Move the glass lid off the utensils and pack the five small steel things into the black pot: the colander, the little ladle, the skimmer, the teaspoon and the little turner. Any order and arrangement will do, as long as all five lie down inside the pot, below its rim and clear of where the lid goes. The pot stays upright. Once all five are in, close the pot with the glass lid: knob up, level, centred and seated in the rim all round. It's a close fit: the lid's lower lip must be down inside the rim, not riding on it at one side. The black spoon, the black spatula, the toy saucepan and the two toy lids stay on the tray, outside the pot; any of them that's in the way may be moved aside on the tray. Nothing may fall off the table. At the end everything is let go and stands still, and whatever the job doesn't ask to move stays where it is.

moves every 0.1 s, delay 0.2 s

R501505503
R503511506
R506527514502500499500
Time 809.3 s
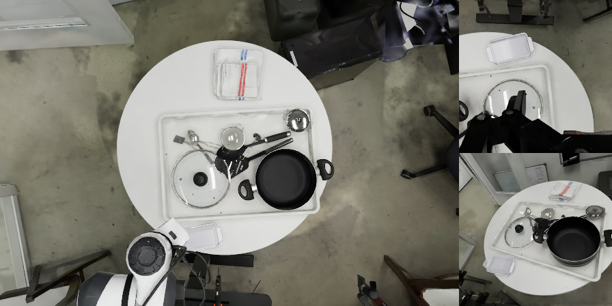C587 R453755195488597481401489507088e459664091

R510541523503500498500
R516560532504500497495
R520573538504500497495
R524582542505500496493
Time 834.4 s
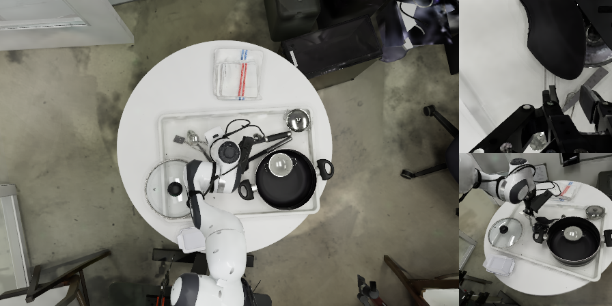C587 R488867272486599508469503405029e491738168

R491506510499496505500
R495502506500496504500
R497499503500496503500
R497497502499496503500
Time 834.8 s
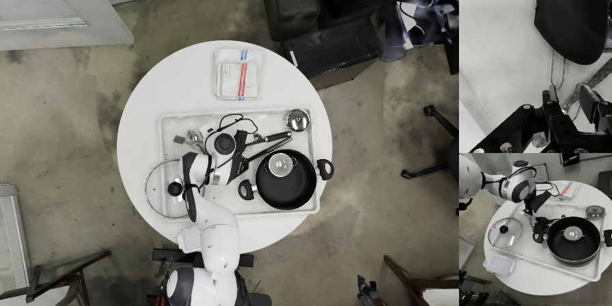C587 R483871276483598506472501404029e487747170

R496496501499496503500
R496497500499497503500
R496498500499497503500
R497499500
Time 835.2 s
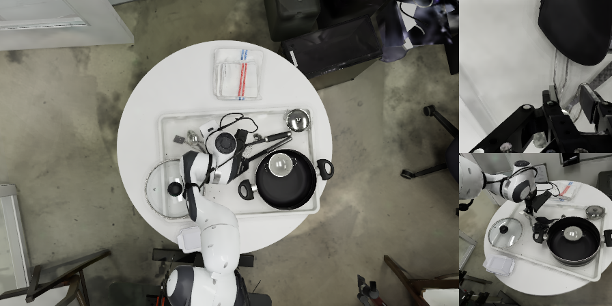C587 R483871276482598506473501404029e487748170

hold
hold
hold
hold
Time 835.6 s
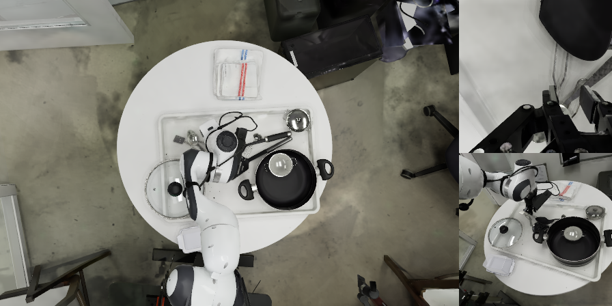C587 R482870276480598505475500403029e487749170

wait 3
R501505500
R501510500500501500500
R501521501
R501530502500502500500
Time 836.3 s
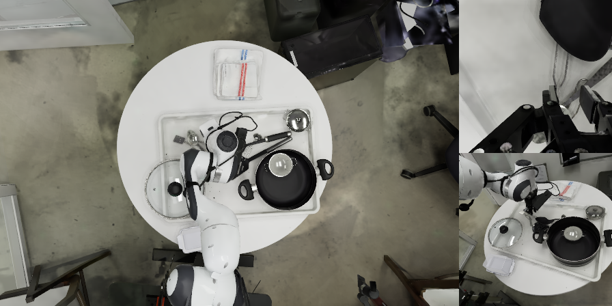C587 R482871276480598505475499403029e486750170

R501529503
R500525505
R500517505
R500510506
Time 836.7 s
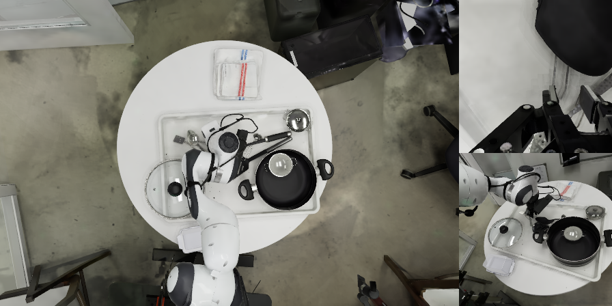C587 R483878275479598504474498403029e486756169

R500506505
R500504505
R500504504
R500504503
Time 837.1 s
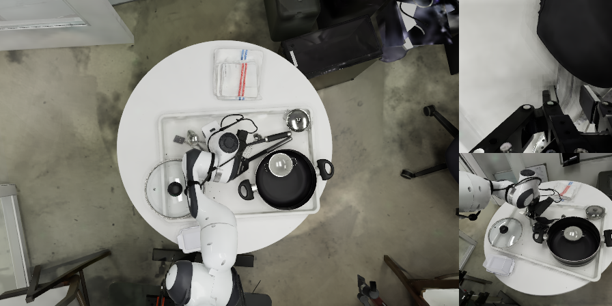C587 R483881276479598505473499404029e484761169

R500503502
R500503502
R500503501
R499503501e494500502
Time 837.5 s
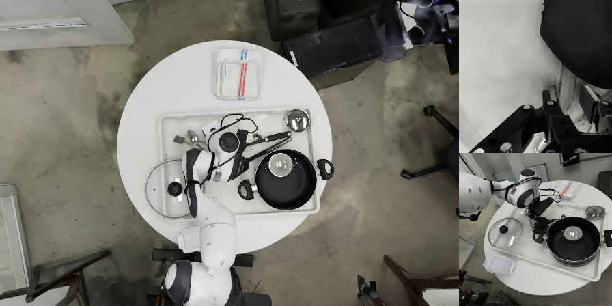C587 R483882277479598505473499404029e483762169

R499503501
R500503500
R500503499
R501503499
